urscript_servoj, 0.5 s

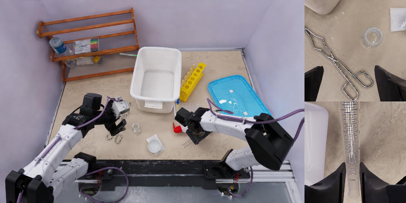R joints 47 82 40 -53 20 105, 149 -182 21, 17 -30 -94, -85 -53 2, 20. L joints -17 53 35 -33 29 35, 206 170 117, 36 -63 -68, -89 -46 -4, 80. Camera -143 6 898, 50 2 -87, 0 -100 -2
servoj([0.8199, 1.4359, 0.7016, -0.9285, 0.3452, 1.8371]) # right
rq_move(199) # right
servoj([-0.3044, 0.9224, 0.6083, -0.5705, 0.5092, 0.6104]) # left
rq_move(25) # left

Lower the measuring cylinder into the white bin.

servoj([0.8162, 1.3648, 0.8147, -1.1394, 0.3430, 1.8199]) # right
rq_move(255) # right
servoj([-0.4155, 0.9781, 0.6183, -0.5308, 0.6385, 0.6676]) # left
rq_move(26) # left
